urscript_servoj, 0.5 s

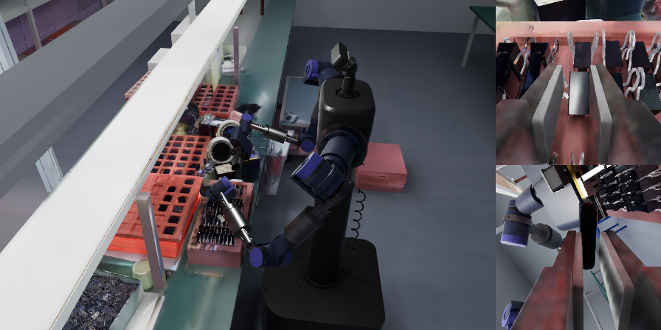R joints 104 -87 -68 -89 76 100 37, 396 -132 120, 1 97 -26, -43 -23 -87, 10. L joints 57 85 -50 -80 -62 54 44, 448 -55 20, 1 -85 -52, -100 -1 -1, 15. Camera 108 1551 1277, 12 -82 -56, -99 -14 0
servoj([1.8194, -1.5221, -1.1817, -1.5592, 1.3257, 1.7417, 0.6521]) # right
rq_move(227) # right
servoj([0.9991, 1.4772, -0.8715, -1.3968, -1.0902, 0.9357, 0.7687]) # left
rq_move(212) # left

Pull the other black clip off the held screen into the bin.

servoj([1.8111, -1.4844, -1.2253, -1.5562, 1.3653, 1.6977, 0.2145]) # right
rq_move(255) # right
servoj([0.9950, 1.4711, -0.8778, -1.4254, -1.0869, 0.9617, 0.7499]) # left
rq_move(95) # left
